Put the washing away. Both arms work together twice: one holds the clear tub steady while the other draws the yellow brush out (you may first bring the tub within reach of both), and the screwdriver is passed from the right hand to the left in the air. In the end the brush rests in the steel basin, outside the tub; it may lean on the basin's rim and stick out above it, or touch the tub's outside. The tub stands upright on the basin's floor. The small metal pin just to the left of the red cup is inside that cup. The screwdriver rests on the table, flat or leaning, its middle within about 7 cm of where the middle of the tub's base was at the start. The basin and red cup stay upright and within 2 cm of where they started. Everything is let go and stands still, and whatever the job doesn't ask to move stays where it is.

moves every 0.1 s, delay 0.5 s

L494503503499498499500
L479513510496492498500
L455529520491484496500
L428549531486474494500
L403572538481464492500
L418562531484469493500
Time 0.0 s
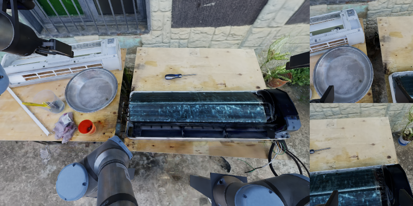C565 R599588314506588547599499489087 L417587333505587548599501488088

L405578531481463493500
L396595527479459494500
L416579520483466496500
L408595516481462497500
L406606510480460498500
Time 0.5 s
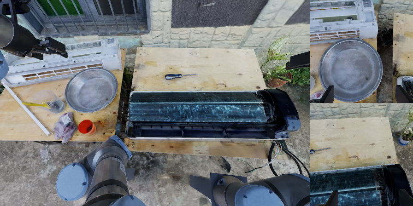C565 R599588314506588547599499489087 L399600341500593537599495512088

L426586506484468499500
L425595501483466500500
L432594495483467501500
L438590492484469502500
L451574492487475502500
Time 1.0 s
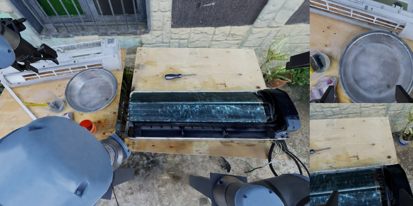C565 R599588314506588547599499489087 L372626347495598517587496549088

L467551493491483502500
L480531496495490502500
L489516498498495501500
L494507499
L497503500
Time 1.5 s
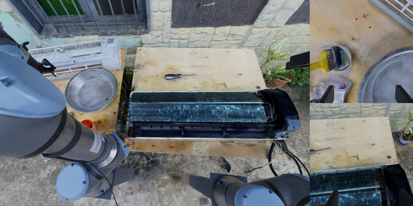C565 R599588314506588547599499489087 L351654347492600497565507575088

L498502499
hold
hold
hold
hold
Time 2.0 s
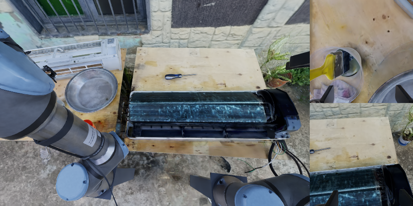C565 R599588314506588547599499489087 L346661346491599492559511580088

hold
L499513500
L497538498
L496551496
L497545496
L498533497
L499519498
L499509499
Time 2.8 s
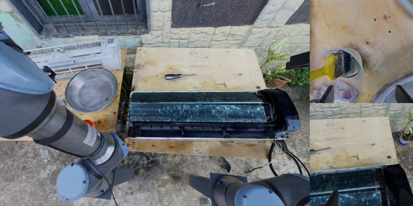C565 R599588314506588547599499489087 L345663346491599492559511580088

L500504500
hold
hold
hold
hold
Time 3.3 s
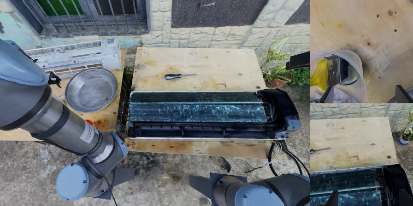C565 R599588314506588547599499489087 L345674345491599492559511580088

hold
L500500500500500500460
L500500500500500500460
L500500500500500500460
hold
L500500500500500500460
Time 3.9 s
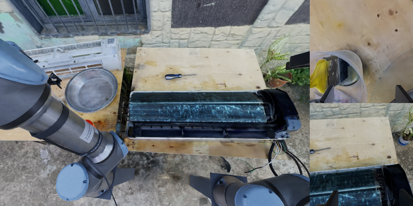C565 R599588314506588547599499489087 L345675345491599492559511580088

L500500500500500500460
L500500500500500500460
L500500500500500500460
L500501500500500500464
L500501500500500500477
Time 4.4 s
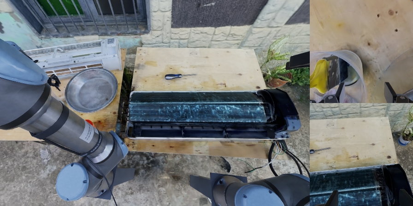C565 R599588314506588547599499489087 L345675345491599492559511580048

L500501500500500500490
L500501500500500500492
hold
hold
L499497500500498500500
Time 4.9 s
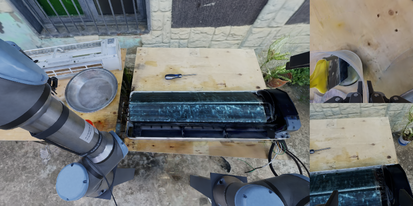C565 R599588314506588547599499489087 L345675345491599492559511580008

L495489502500491500496
L490477504500482500496
L485463506501472500496
L480450508501463500497
L478439507502457500497
L479433506502454500497
L481433504501455500497
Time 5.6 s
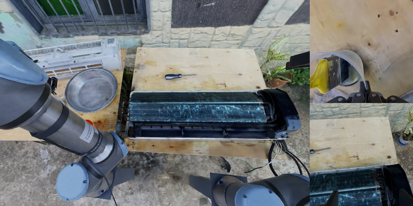C565 R599588314506588547599499489087 L344674345492599492556511582004

L485439502501460500497
L489451500500469500497
L493466500500479500497
L496479499500488500497
L497488499500494500497
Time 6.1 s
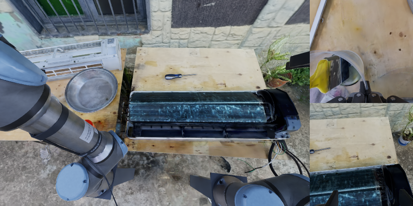C565 R599588314506588547599499489087 L338658347496599490518510598004

L498493499501497501497
L499495500
L499496500
L499497500
hold
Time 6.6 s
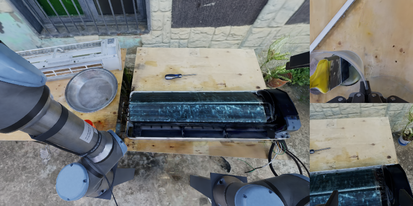C565 R599588314506588547599499489087 L336648347499599490493510599004

hold
hold
hold
hold
L501501500
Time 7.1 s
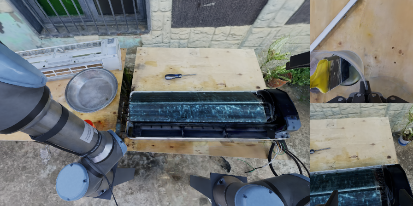C565 R599588314506588547599499489087 L336646347498600490491509599004

L503501501500497500497
L505501501500494500497
L509500502501490500497
L513500503501485500497
L517499504502481500497
L520500504502477501497
L523500504502473501497
L526500505502470501497
L528500505503467501497
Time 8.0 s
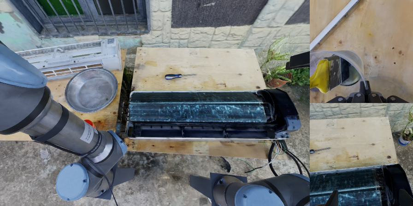C565 R599588314506588547599499489087 L336646347498600491487509599004

L530500505503464501497
L532500505503462500497
L533500505503460500497
L534500505502459500497
L535500504502458499497
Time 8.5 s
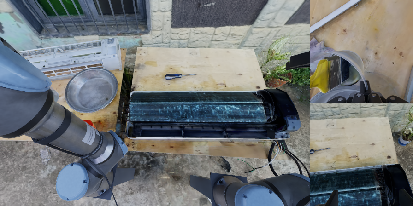C565 R599588314506588547599499489087 L343646349500600493460507591004

L535500504502458499497
L536500503502458499497
L535500503502458499497
L534501502501459498497
L533501502501461498497
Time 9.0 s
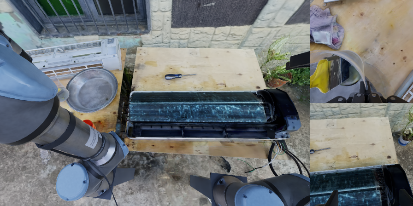C565 R599588314506588547599499489087 L353647350502600496427504568004

L532501502501463498497
L530501501501465498497
L528501501501468498497
L525501501500471498497
L522500500500474498497
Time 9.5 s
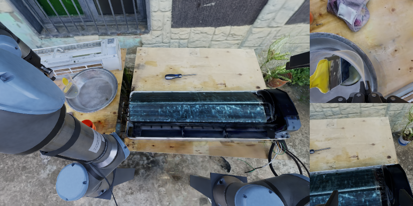C565 R599588314506588547599499489087 L363647351504600499405504530004

L518500500500478498497
L515500500500483498497
L511500500500488499497
L507500501500492499497
L504500501500495500497
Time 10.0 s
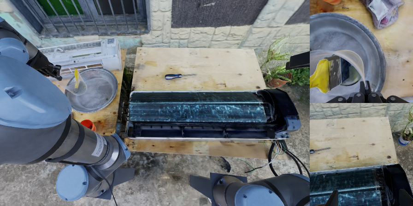C565 R599588314506588547599499489087 L371647351506600501400506497004

L503500501
hold
hold
hold
hold
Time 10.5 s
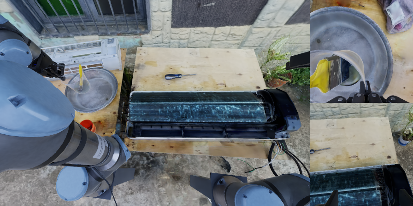C565 R599588314506588547599499489087 L375647351507600502402508482004

hold
hold
hold
L498516501
L497551502
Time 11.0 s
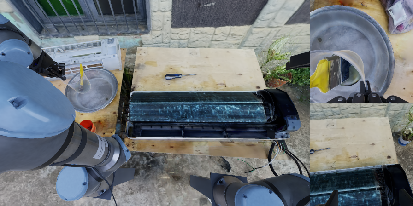C565 R599588314506588547599499489087 L375647351507600502402508480004

L499584500
L501593498
L502574496
L502550496
L501528497
L500514498
L500507499
L500504499
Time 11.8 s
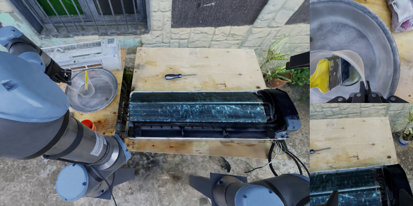C565 R599588314506588547599499489087 L375665351507600503402507481004

L500502499
hold
hold
hold
L500500501
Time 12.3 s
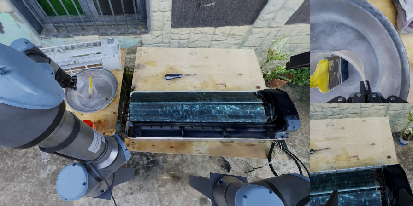C565 R599588314506588547599499489087 L375672351507600502402507481004

L500501501
L500502501
L500503501
L500503501
L500504501
L500504500
L500504500
L500504500
L500504500
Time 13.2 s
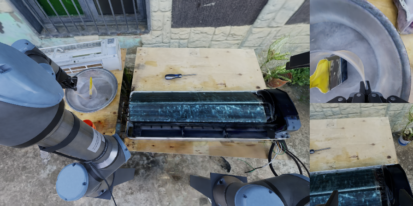C565 R599588314506588547599499489087 L375673351507600502402508480004

L500503500
L500502500
hold
hold
hold
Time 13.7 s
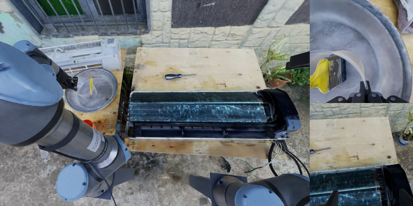C565 R599588314506588547599499489087 L375674351507600502402508480004

hold
R497499504500499500500
R486498514499494500500
R470495530498487500500
R448493550497479499500
R424493570497470499500
R398496586496462499500
R414498571497469499500
R393503579497463499500
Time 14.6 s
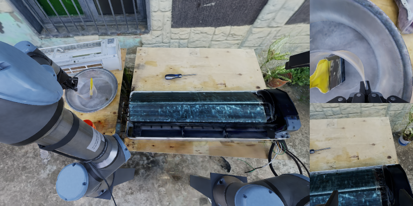C565 R597587315505588546600499491087 L375674351507600502402507481004

R370510584498458499500
R391510567498465500500
R364520573498459500500
R397517552499469500500
R366528557499462500500
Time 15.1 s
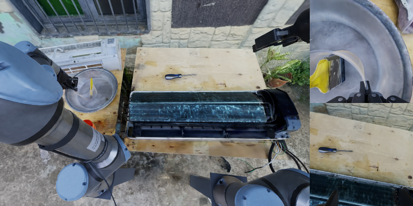C565 R576586334493590543598498519087 L375674351507600502402507481004

R396523541500471500500
R362537544500462501500
R392530532500471501500
R358545532500462502500
R390537522500471501500
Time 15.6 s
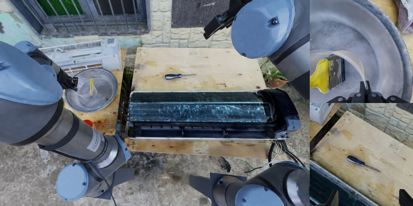C565 R538590357477591535582499558087 L375674351507600502402508481004

R358553518501463502500
R390543511501471502500
R361560505501464503500
R394547501501472502500
R369563492501466503500
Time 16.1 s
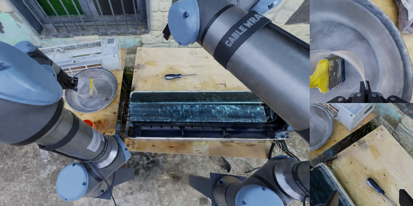C565 R501601369466591524556499583087 L375674351507600502402508481004

R401550491501474502500
R381564482501469503500
R410550484501476503500
R396562475501472504500
R391569468501470505500
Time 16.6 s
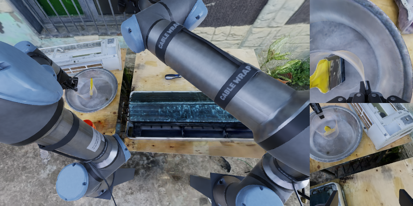C565 R468614371458590513529499596087 L375674351507600502402508481004

R413557472501476504500
R415558468501476504500
R427552469501480503500
R441543474501484503500
R459531481501489502500
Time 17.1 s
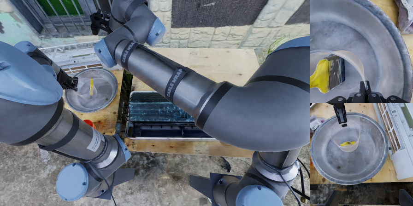C565 R433633366453588500497499600087 L375674351507600502402508481004

R475519488500493501500
R486511493500496501500
R493505497
R496503498
R498502499
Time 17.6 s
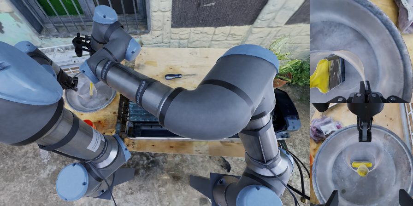C565 R410648358451587490476497597087 L375674351507600502402508481004

R499501499
hold
hold
hold
hold
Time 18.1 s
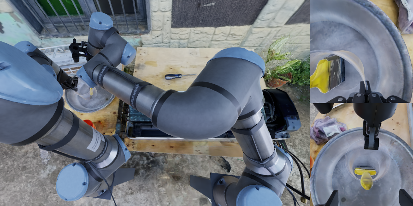C565 R407651356451586489473497596087 L375674351507600502402508481004

R495511499
R486531497498501500500
R482541496
R484536497
R489525498
R493514499
R497507500
R498503500
hold
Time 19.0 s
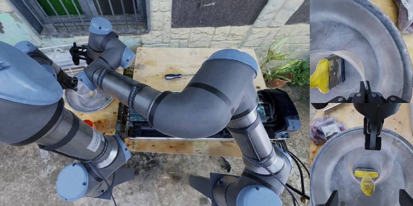C565 R404658355451586488473498596087 L375674351507600502402508481004

hold
hold
hold
hold
R500499500500501500460
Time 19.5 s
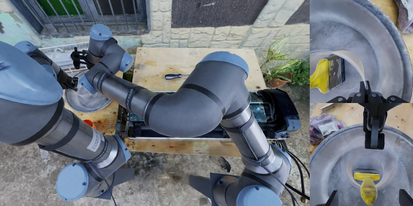C565 R402661355451586487473499596087 L375674351507600502402508481004

R500500500500501500460
R500500500500501500460
hold
R501500500500500500460
R501500500500500500460
R500499500500500500460
R500499500500500500460
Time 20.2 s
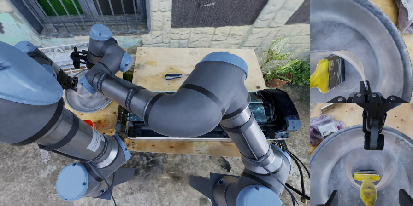C565 R402661355450586488474499596078 L375674351507600502402508481004

R500499500500500500460
R500499500500500500470
R500499500500500500480
R500499500500500500480
R504478504500500500480
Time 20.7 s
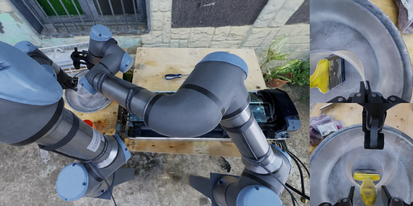C565 R402662355450586488474499597030 L375674351507600502402508481004

R516429511
R531382515
R529391513
R531394510
R523428505
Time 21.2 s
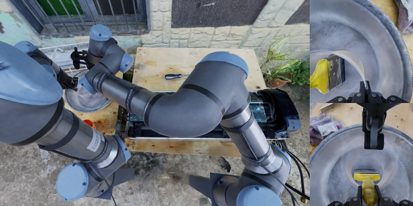C565 R402661355450586488474499597020 L375674351507600502402508481004

R515454503
R509475502
R505488501
R502494501
R501497501
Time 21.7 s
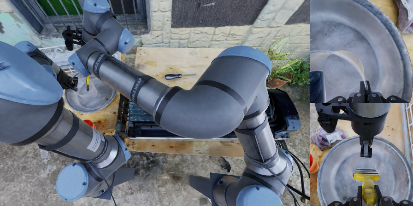C565 R410633358451586488474499597020 L375674351507600502402508481004

hold
hold
hold
hold
hold
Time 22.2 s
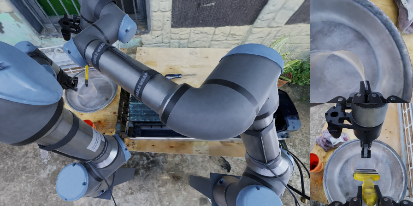C565 R412626359451586488474499597020 L375674351507600502402508481004

R502503502499499501490
R510508507497498505490
R523514514494496511490
R538521521491495517490
R552524526489494523490
R562522529489493527490
R568518528490494529490
R565514524492495527490
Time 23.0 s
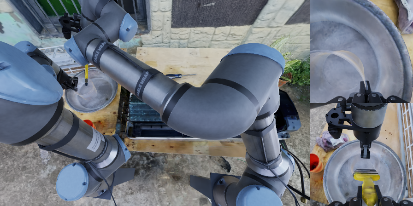C565 R413626360448584486473499596020 L375674351507600502402508481004

R554510517494496522490
R537507511496498515490
R523505506498499509490
R512505503499499505490
R506504501
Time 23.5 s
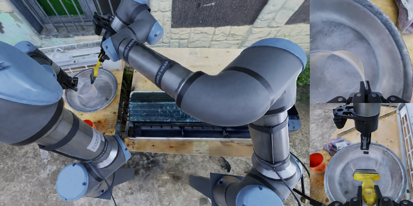C565 R430631368430567474467502594020 L375674351507600502402508481004

R503504500
R501504500
R501504499
R500503499
R500502500
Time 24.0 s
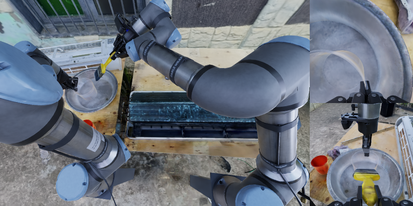C565 R439632371422556471465499594020 L375674351507600502402508481004

hold
hold
hold
hold
hold
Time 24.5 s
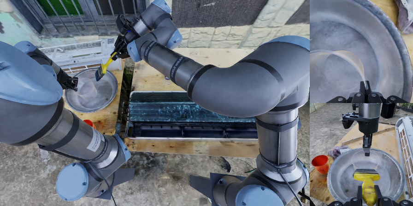C565 R439633371422556470464500593020 L375674351507600502402508481004

R497509500
R490537500
R483571499
R478602495
R477615492
R481602490
R488574491
R493546493
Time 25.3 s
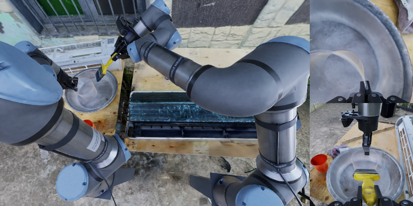C565 R438638371422556471464499593020 L375674351507600502402508481004

R497525496
R499512497
R499506498
R500503499
hold
